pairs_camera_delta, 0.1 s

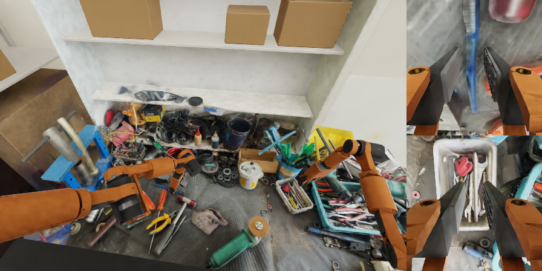R 467 221 903, -5 56 82, 97 -16 16, 20. L -155 285 1017, -24 63 74, -36 65 -67, 26. Base. Head 8 44. Camera 927, 0 -72 -69

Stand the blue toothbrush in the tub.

R: position x=+0 y=+0 z=+0 rotation rx=-0.1 ry=+0.0 rz=+0.0 grip=+2 | L: position x=+0 y=+0 z=-1 rotation rx=+0.0 ry=-0.1 rz=+0.3 grip=-26 | base forward=+0 left=+0 turn_left=+0.0 | head pan=-0.1 tilt=-0.1
